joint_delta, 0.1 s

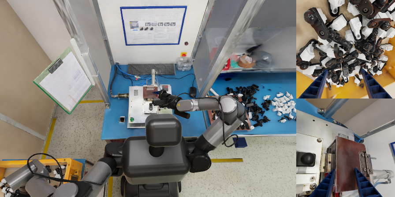R joints 36 -148 -40 -135 13 20 -15, 429 -30 223, 59 63 -51, 67 -2 74, 39. L joints -65 171 -102 -109 -80 -61 63, -126 666 215, -21 37 -91, -93 22 30, 62. Camera -161 46 1213, 50 -3 -87, -5 -100 0

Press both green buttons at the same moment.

R469524523482495488491501 L499500500500500499500501
